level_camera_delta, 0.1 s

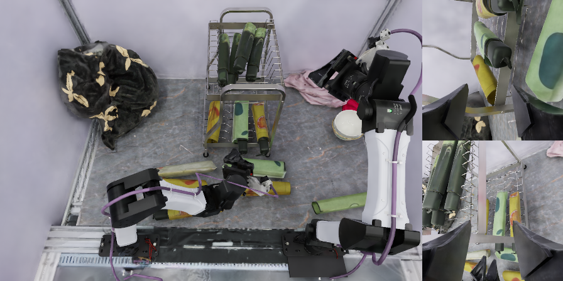R 292 548 524, -22 35 91, 82 57 -2, 54. L 71 835 427, 43 25 87, 11 94 -32, 56. Camera 962, -2 86 51, 100 2 0

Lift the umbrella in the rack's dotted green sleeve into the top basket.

R503531495499476503501 L497511506515500510501
